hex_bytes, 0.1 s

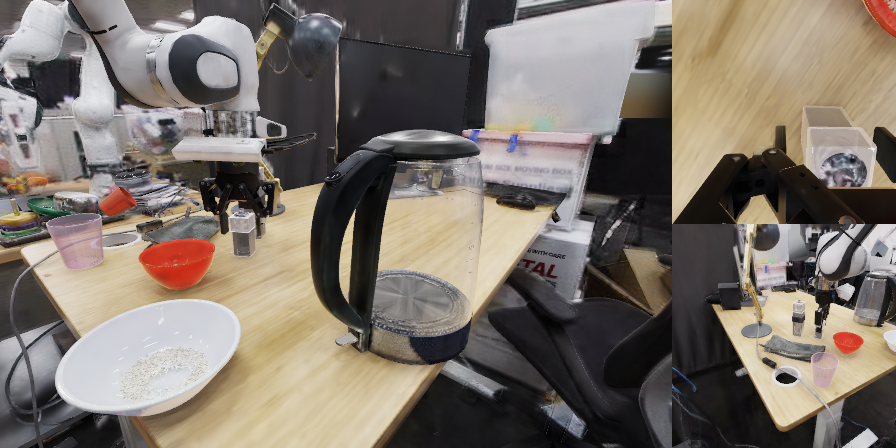R -173 219 587, 0 100 0, -99 0 11, 66. Camera 268, 1 32 95, 100 -2 0

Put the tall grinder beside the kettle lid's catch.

7FC7FF7FE800800800419
